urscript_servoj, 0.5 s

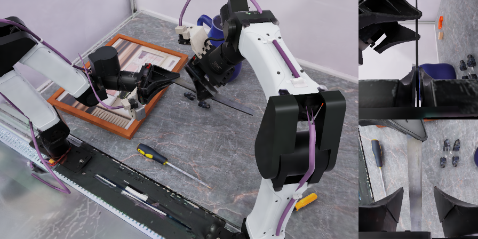R joints 36 101 97 -63 -26 -45, 279 -29 195, 2 57 -82, 100 -5 -1, 61. L joints -26 80 17 64 45 89, 280 65 186, 33 -94 0, -2 -1 -100, 5. Camera -205 -227 716, 54 31 -78, 50 -87 0
servoj([0.6340, 1.7598, 1.6982, -1.1042, -0.4590, -0.7817]) # right
rq_move(68) # right
servoj([-0.4498, 1.4035, 0.2887, 1.1110, 0.7815, 1.5593]) # left
rq_move(239) # left

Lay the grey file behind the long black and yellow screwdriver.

servoj([0.6340, 1.7598, 1.6947, -1.1041, -0.4565, -0.7888]) # right
rq_move(189) # right
rq_move(255) # left
